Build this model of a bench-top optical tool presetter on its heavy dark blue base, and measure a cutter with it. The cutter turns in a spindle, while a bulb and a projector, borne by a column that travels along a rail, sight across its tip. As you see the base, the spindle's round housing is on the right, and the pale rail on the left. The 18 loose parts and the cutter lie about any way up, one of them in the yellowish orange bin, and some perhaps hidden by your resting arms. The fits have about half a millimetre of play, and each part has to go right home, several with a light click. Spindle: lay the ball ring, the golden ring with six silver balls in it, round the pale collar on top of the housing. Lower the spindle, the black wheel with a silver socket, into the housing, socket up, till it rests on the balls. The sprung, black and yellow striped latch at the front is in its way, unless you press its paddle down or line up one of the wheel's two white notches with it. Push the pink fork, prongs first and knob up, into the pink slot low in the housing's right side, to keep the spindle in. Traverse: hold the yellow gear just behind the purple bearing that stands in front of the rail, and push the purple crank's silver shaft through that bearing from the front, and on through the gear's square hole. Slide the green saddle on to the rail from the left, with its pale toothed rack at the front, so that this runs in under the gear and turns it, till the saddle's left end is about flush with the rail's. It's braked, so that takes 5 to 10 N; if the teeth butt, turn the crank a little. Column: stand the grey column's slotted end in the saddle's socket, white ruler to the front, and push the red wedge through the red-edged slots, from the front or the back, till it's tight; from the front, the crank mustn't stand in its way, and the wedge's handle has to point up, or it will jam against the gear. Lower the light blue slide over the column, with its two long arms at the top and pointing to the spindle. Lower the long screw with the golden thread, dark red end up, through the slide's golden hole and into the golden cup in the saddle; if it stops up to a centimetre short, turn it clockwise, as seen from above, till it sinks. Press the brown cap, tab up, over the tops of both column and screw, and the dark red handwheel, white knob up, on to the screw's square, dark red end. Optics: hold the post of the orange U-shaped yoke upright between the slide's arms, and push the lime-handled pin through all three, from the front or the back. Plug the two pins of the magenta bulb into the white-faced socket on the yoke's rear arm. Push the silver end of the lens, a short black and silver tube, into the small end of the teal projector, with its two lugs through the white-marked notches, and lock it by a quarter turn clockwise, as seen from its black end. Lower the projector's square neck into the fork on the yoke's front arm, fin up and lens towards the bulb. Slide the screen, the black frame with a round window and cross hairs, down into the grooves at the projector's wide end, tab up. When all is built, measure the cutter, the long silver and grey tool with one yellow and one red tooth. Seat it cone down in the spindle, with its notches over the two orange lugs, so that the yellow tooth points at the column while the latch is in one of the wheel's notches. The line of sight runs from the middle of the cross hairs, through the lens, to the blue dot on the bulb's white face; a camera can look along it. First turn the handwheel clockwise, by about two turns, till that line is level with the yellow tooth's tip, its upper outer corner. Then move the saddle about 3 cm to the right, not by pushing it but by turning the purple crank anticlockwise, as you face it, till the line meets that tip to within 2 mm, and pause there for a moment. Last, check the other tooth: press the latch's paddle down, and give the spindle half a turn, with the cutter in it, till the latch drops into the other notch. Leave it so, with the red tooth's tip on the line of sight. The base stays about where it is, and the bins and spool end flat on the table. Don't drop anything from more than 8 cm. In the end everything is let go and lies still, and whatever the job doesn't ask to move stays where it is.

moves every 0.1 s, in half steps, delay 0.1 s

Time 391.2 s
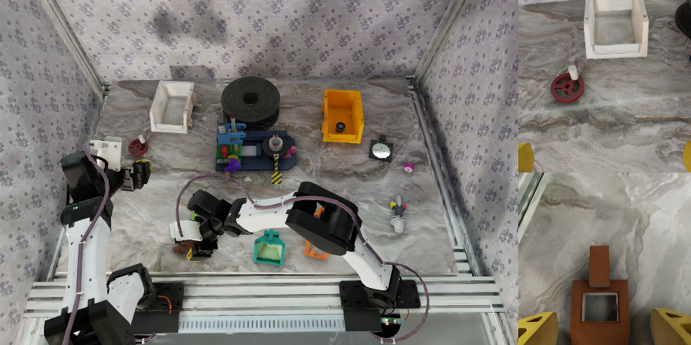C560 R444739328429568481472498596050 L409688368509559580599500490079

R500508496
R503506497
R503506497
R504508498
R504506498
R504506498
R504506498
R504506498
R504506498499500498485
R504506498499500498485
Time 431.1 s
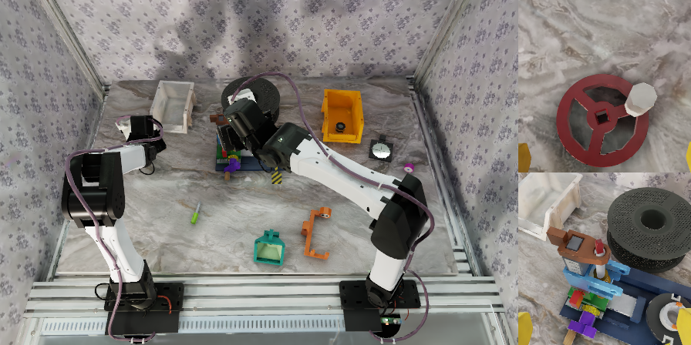C560 R489678386470557576592496540079 L398728403463577553581498559083

L480530518
L482524513
L480522509
L478524505
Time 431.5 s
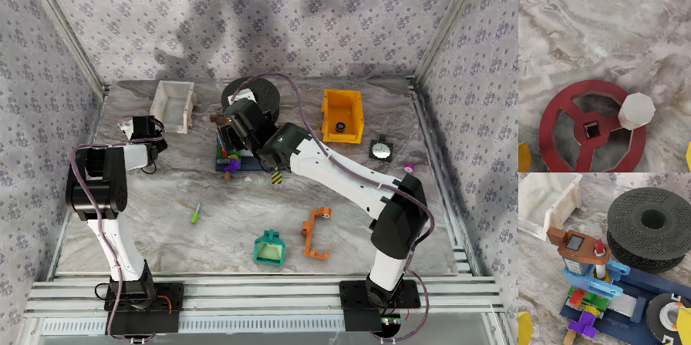C560 R489678386470557576592496540079 L397730406463576554581498559083

L477526508
L479526503
L481526502
L482526504
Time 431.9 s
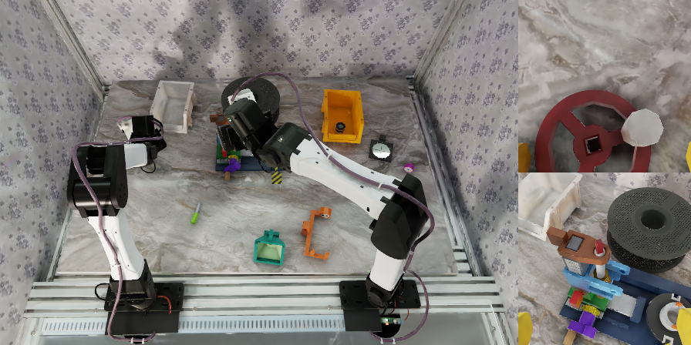C560 R489678386470557576592496540079 L396731407463576554580497560083

L484524503
L485522500
L488520497
L489518496
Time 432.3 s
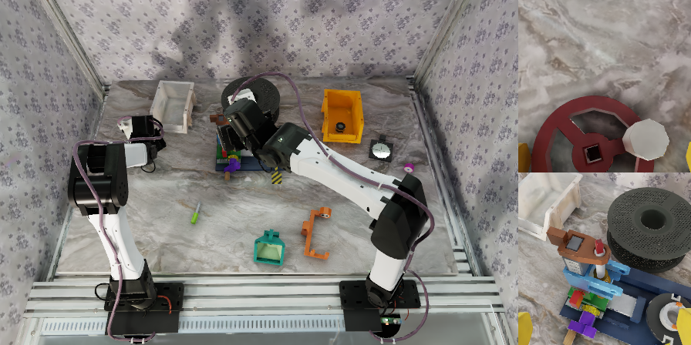C560 R489678386470557576592496540079 L395732408462575554580497560083

L491518495
L497512497
L502506499
L504504498
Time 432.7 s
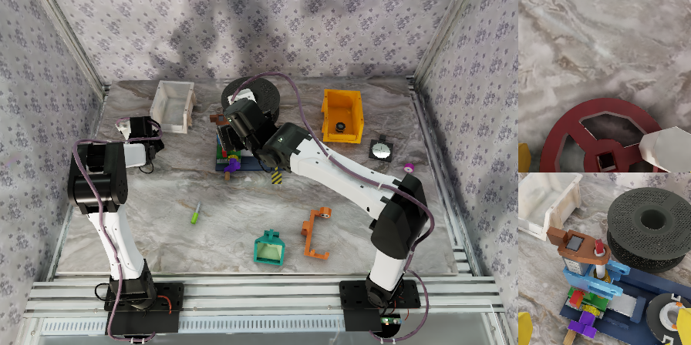C560 R489678386470557576592496540079 L394734408462576552580499560083

L504504498
L503504497
L501504497
L501504497
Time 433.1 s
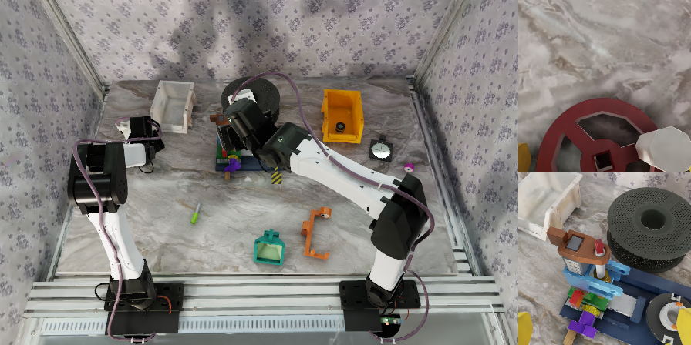C560 R489678386470557576592496540079 L394734408463576553580498559083

L501504497
L501504497
L501504497
L501504497
L501504497
L501504497500500500486
L501502497500500500486
L500502496498498501492
L500502496
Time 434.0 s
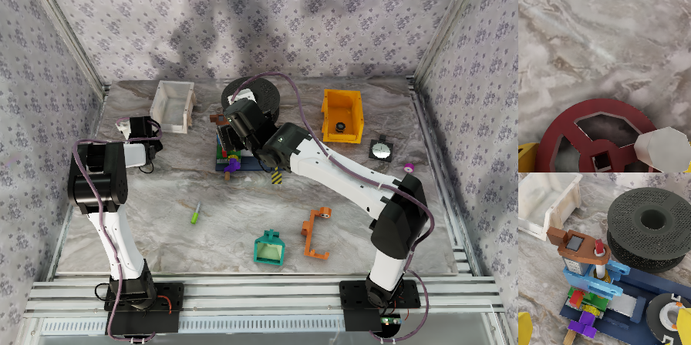C560 R489678386470557576592496540079 L394734408463576553580498559069

L500502496
L498502496
L500502496498498501482
L498502496498498501482
L498502496498498501488
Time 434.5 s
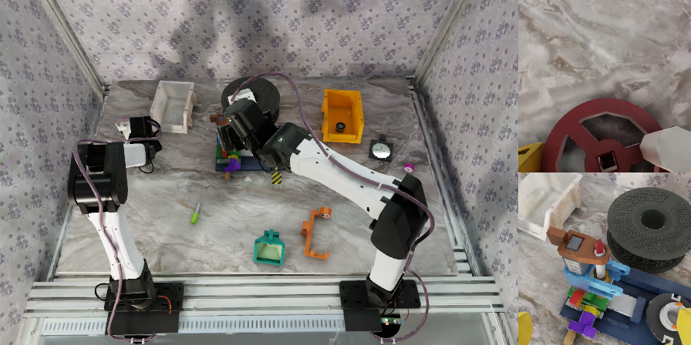C560 R489678386470557576592496540079 L394734408463576553580498559063

L498502496498498501488
L498502496498498501488
L498502496
L496502495
L498502496
L498502496
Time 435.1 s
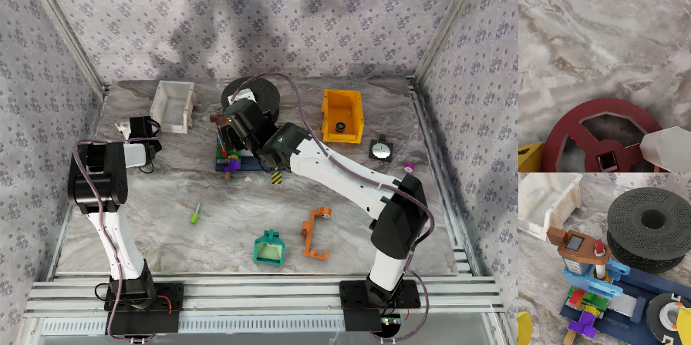C560 R489678386470557576592496540079 L394734408462576553580498560063

hold
L498502496
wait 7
R523506494 L501494497
R546512490496498502500 L501484497
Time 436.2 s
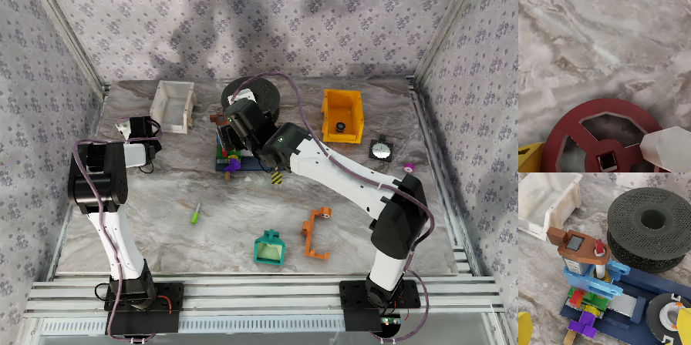C560 R490679386470557576592495540079 L394734408462576553580498560063

R569512482 L501478497
R578492482499494507500 L499472498
R573482482502494510500 L499468498
R569484482505490511500 L500456500
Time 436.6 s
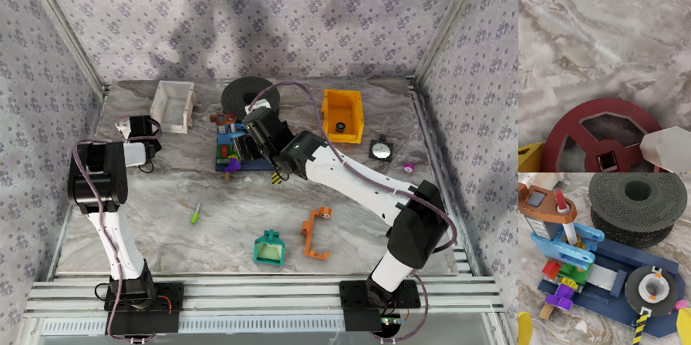C560 R503684382472562573592495539079 L394734408462577551580499561063

R566496481504488509500 L503444501
R566502481504488509500 L503432503506502499490
R564498482504488509500 L512410508509508500490
R563496480507486510500 L518384516513512500490
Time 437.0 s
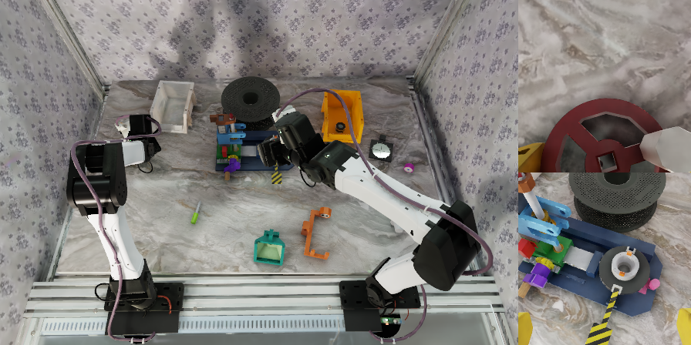C560 R517688379470563572591497541079 L394733404462580546579503561063

R562496481509486509500 L524364524518516501490
R563498478509486509500 L538360531522526499490
R561498479511484510500 L554372528521534497490
R559498480511484510500 L568388524518540496490
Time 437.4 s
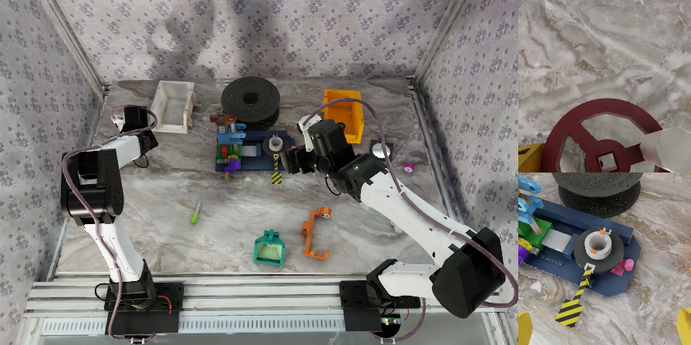C560 R531691375467561572591499542079 L396721404464580548583503556063

R559498480513484509500 L574396523516544497490
R557498481515482509500 L574394523518546496490
R555500481516482506500 L573390524518544496490
R554500480516480506500 L580382525520550495490
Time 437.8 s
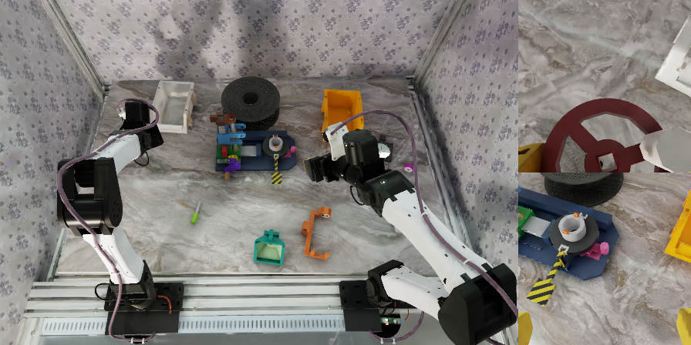C560 R547694372465558574590500543079 L404714404475582552592504539063

R552498479518480505500 L588374524522554495490
R530494484516480506500 L574390521522546495490
R518492485515480504500 L579390519521548493490
R512490488515480504500 L584388516519552494490
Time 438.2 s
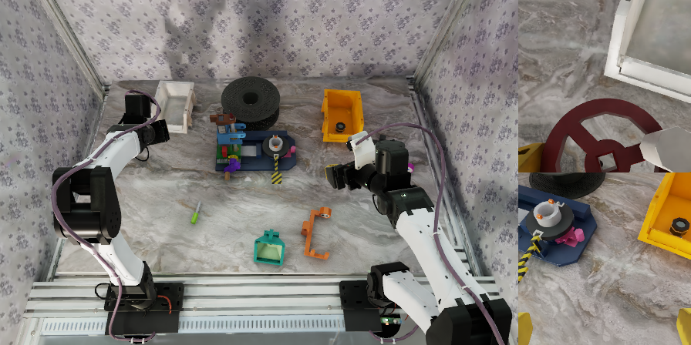C560 R556696370463554575589499545079 L412707405486582555598502522063

R507490490513482505500 L574398517521544493490
R498486495512486503500 L581388514523548494490
R484484499511484504500 L586384511523552492490
R484484499508488503500 L599378510521558493490
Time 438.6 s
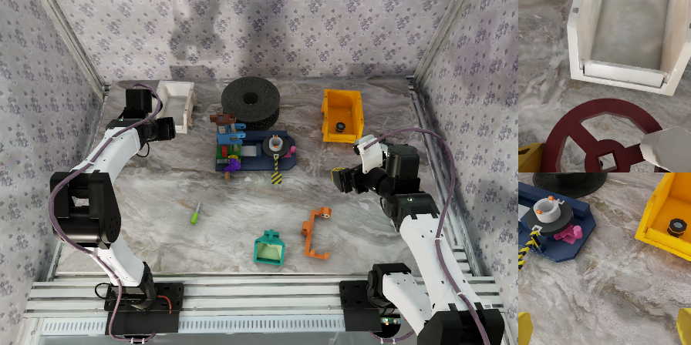C560 R558696369460553575588498548079 L421701406497583556600501503063

R487484500508490503500 L605372509523562492490
R487486500508492503500 L607376504522564490490
R489488501506494504500 L607382498520566491490
R494490501505496502500 L605386494520566491490
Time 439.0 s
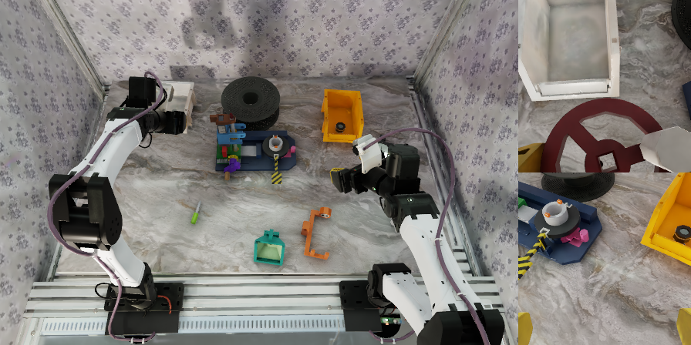C560 R556695369458550575587498550079 L431692407511583555598499481063

R498496501 L607394493519566489490
L608404490517566490490
L608416490515566489490
L609428492511568491490
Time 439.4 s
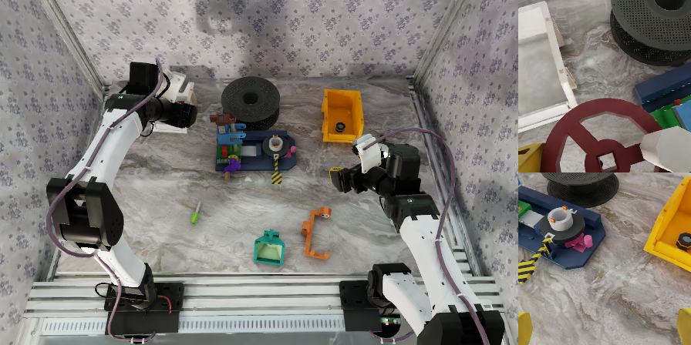C560 R556695369456549575586498551079 L443681407527580553590499456063

L608440490508568490490
L608444486507566490490
L605444481508566488490
L606442478508566488490
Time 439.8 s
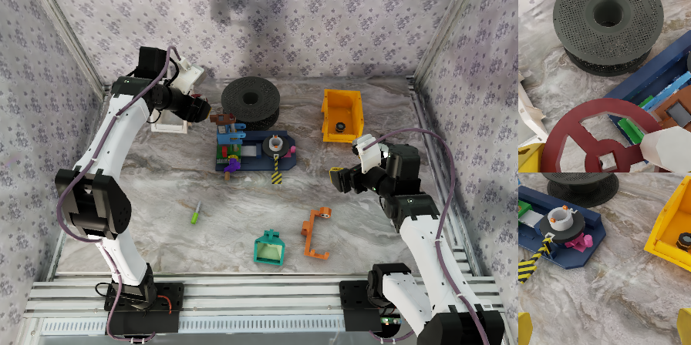C560 R556695369456549575586498551079 L456676408540581543575497434063

L604444477508566488490
L604450477508566488490
L602458473505566487490
L577468471505552487490
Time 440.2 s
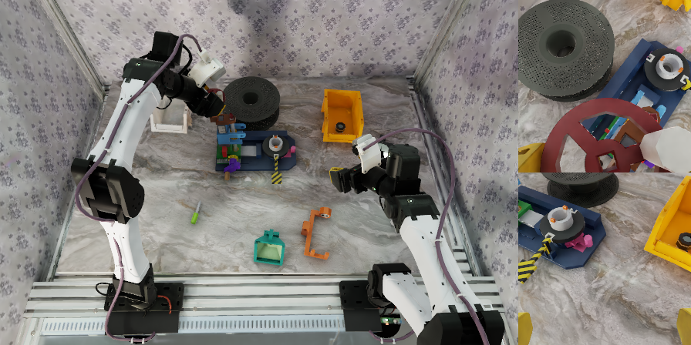C560 R556695369456549575586498551079 L469671408551580531555498417063

L562490472503542488490
L548504471503534488490
L543498483507528486490
L539502489506522484490
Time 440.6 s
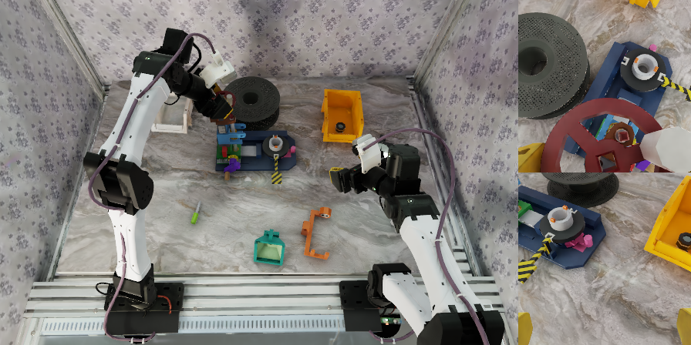C560 R556695369456549575586498551079 L474673406554581523544497410063

L534506493506518484490
L533504496508516483490
L533492500512514483490
L535482504516514482490
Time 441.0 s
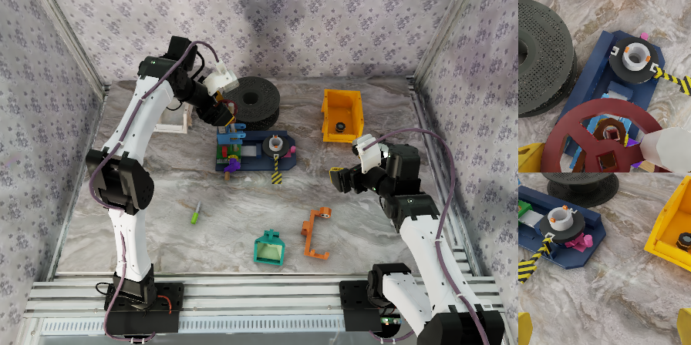C560 R556695369456549575586498551079 L474680404553583517543492410063

L533474505518514481490
L532468503519514483490
L533472500518514481490
L532472498518514481490
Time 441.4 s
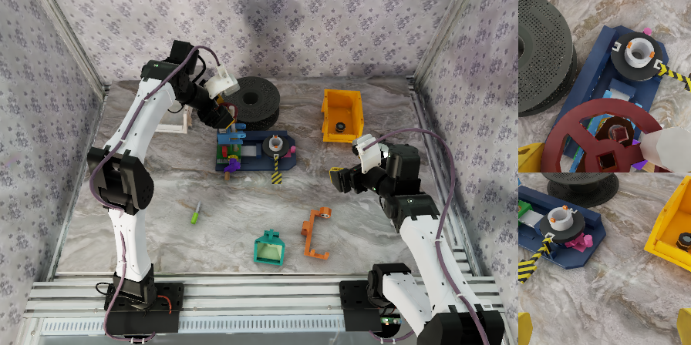C560 R556695369456549575586498551079 L474684405553583517542492410063

L534466498518514481490
L534452498520514480490
L533448496520514480490
L532448494520512480490
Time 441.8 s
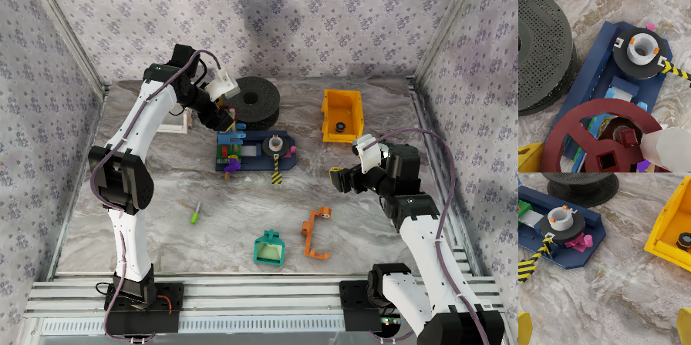C560 R556695369456549575586498551079 L474686406553583518542492410063

L532448494518512481490
L534448493518512481490
L532448494516512482490
L532450494514512483490
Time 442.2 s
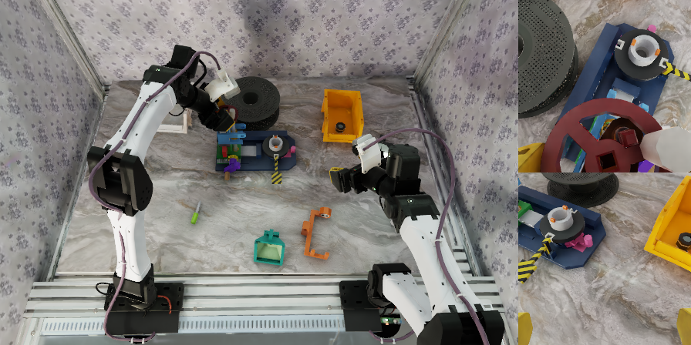C560 R556695369456549575586498551079 L474685406554582520542494409063

L531452495512512483490
L528462494509510485490
L524474491503510488490
L516490486499506492490
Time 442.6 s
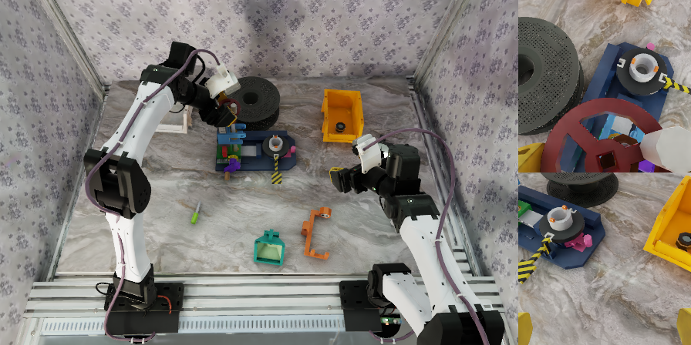C560 R556695369456549575586498551079 L480678404563575520534496406063

L492504501
L472512515499490507490
L474516514498490510490
L475516513498492510490
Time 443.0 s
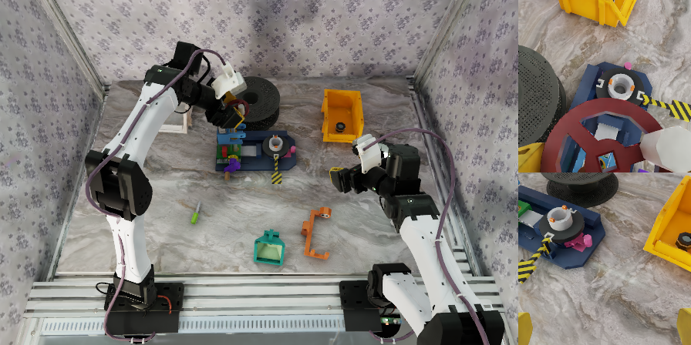C560 R556695369456549575586498551079 L482677403565574519532495406063

L476516511498492510490
L482514508497494508490
L489512505498496505490
L496510500
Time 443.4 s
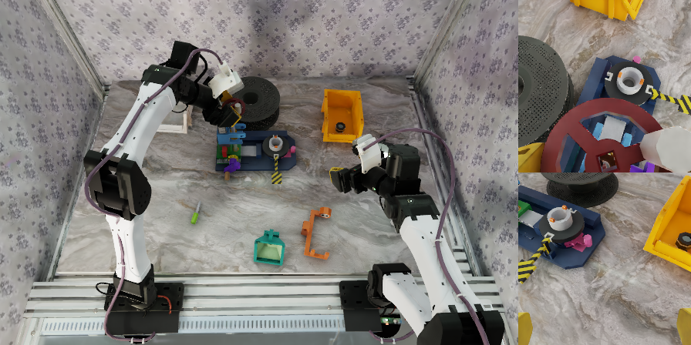C560 R556695369456549575586498551079 L479678405562576521536497407063

L499508498
L499508498
L501506497
L501506497
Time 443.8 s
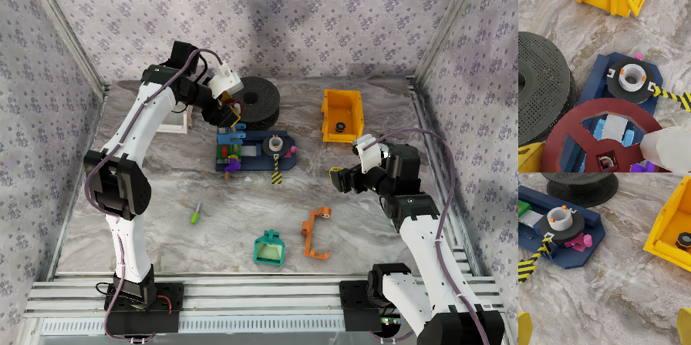C560 R556695369456549575586498551079 L479679405561576521536497407063

L502504499
L502504499
L502504499
L502504499
L502504499
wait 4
L496508502
L492512501
L490514502
L490514502
L495508502
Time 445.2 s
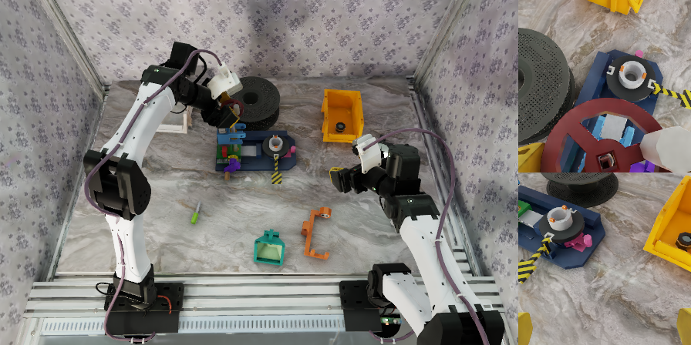C560 R556695369456549575586498551079 L478680405561577521536496407063

L498506501
L500506500
L501504502
hold
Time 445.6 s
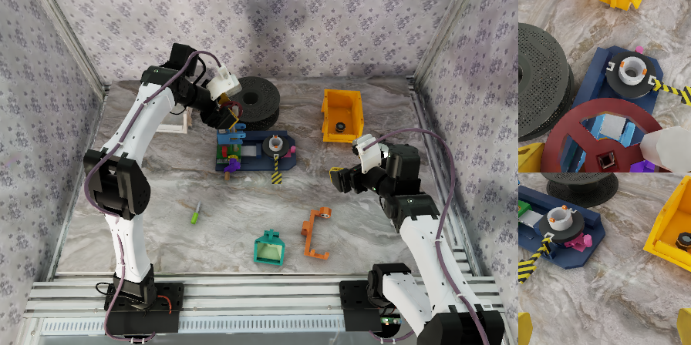C560 R556695369456549575586498551079 L477681404560577520536496407063

L502494504
L502496504
L502496504
L502496504
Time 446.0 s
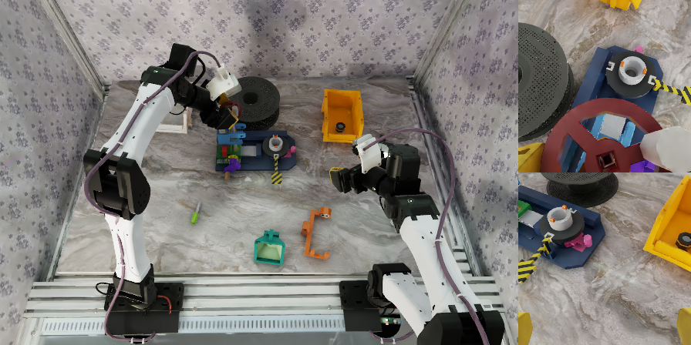C560 R556695369456549575586498551079 L477681405561577520536496407063

hold
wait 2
L502502499
L504506500501500502490
L505508498
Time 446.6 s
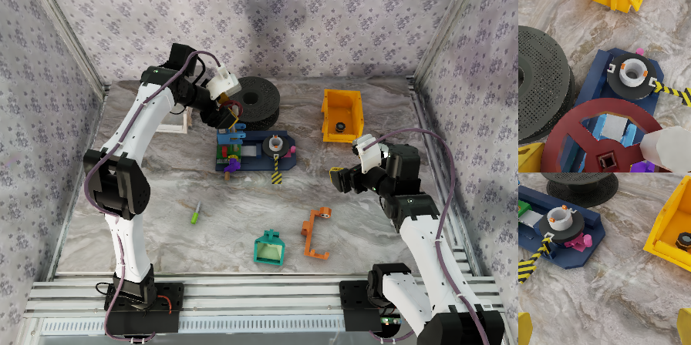C560 R556695369456549575586498551079 L477681405561576521536496407063

L505510498
L505508496
L505504496
L505502498
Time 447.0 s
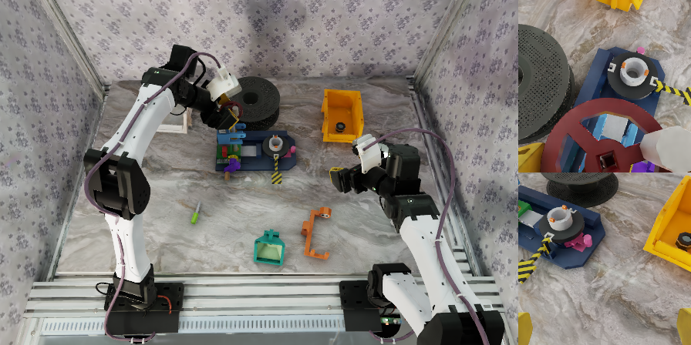C560 R556695369456549575586498551079 L477682405561576520536496407063

L504502498
L504502498
hold
hold
L500496500
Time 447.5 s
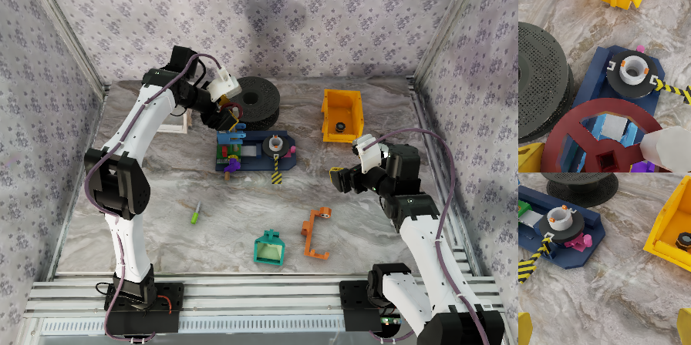C560 R556695369456549575586498551079 L477683405561577520536495407063

L500494500
L500494500
L500494500
L500494500
L500494500
L500494500
L500494500
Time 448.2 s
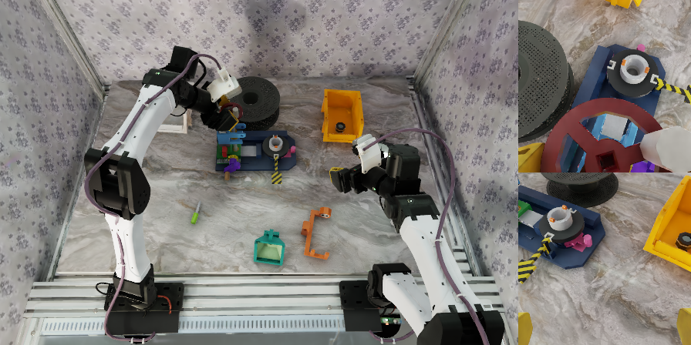C560 R556695369456549575586498551079 L477683405561577520536496407063

L500496500
L500500500
L500502500
L502506499
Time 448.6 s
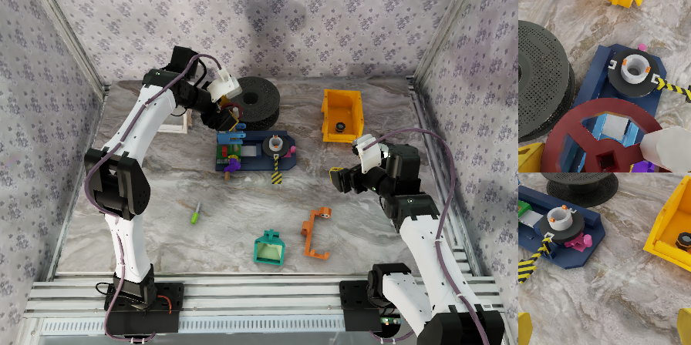C560 R556695369456549575586498551079 L477683405560577521536497407063

L502506499
L502506499
L500504500
L502506499
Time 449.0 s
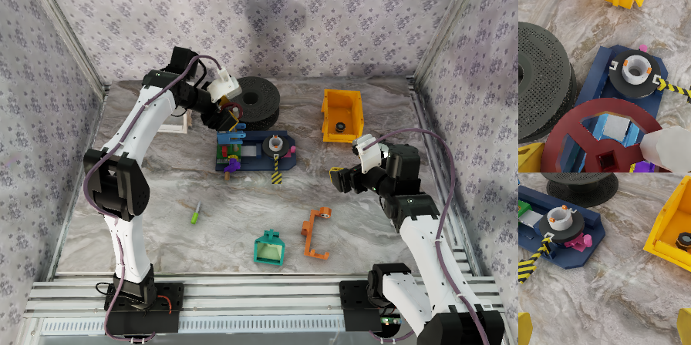C560 R556695369456549575586498551079 L477683405561577522536498407063

L501506497
L499506498
L501506497
L501506497
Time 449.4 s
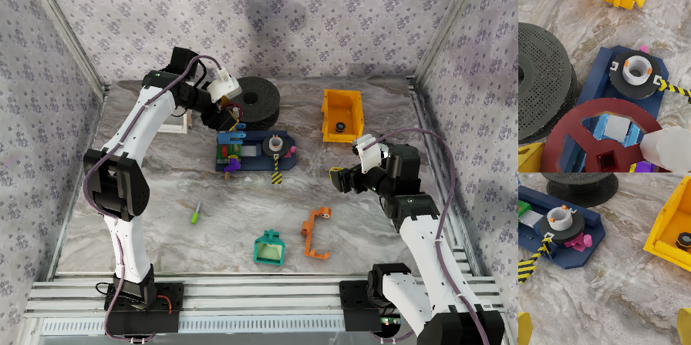C560 R556695369456549575586498551079 L477683405561576522536498407063

L501506497
L499504498
L499504498
L499504498
L499504498
L499508498
L499512498
L499516498
L499518498
L500518500
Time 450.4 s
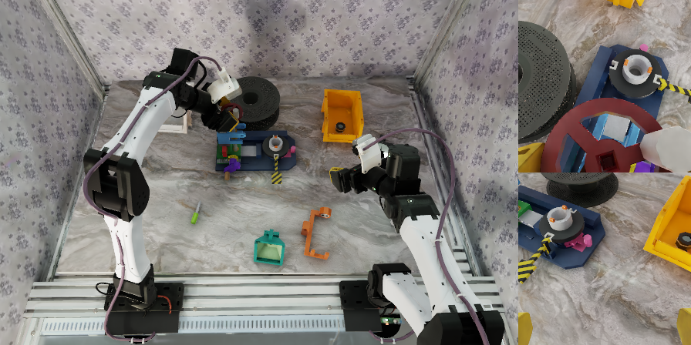C560 R556695369456549575586498551079 L477685405560577521536497407063

L501512502
L501510502
L501514502
L501516502
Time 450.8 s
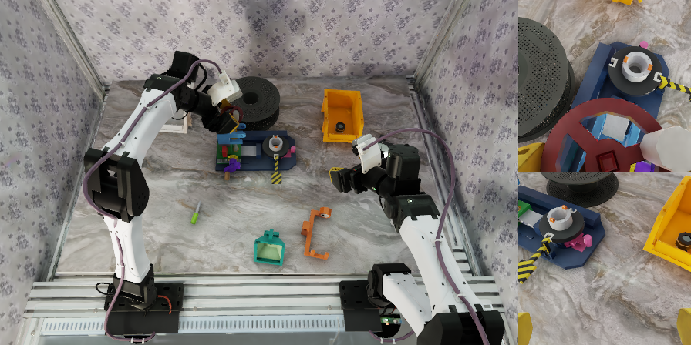C560 R556695369456549575586498551079 L477686405561576522536497407063

L499520503
L500520500
L500520500
L500520500
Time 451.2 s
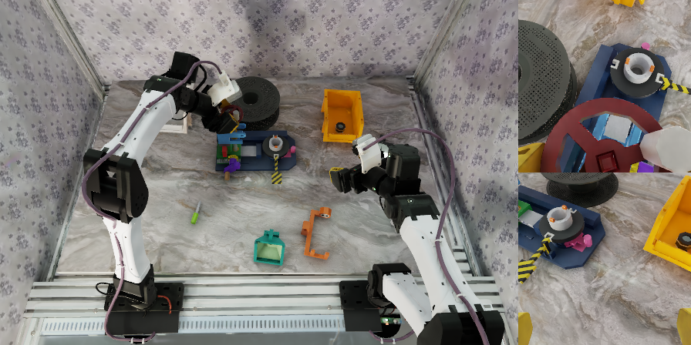C560 R556695369456549575586498551079 L477686405561576523536499407063

L500520500
L500520500
L500520500
L500520500
L499520498
L497518499
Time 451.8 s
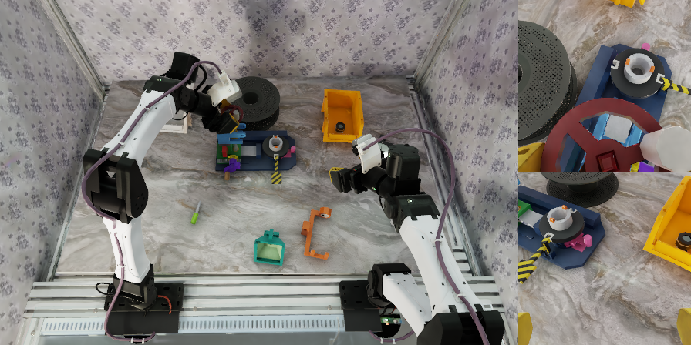C560 R556695369456549575586498551079 L477686405561576523536499407063

L497518499
L499518498
L499518498
L499518498
R497522488500486500494 L500510500498500501490
R496542476500470500494 L503500501500500500490
R492562464500456500490 L503500501500500500525
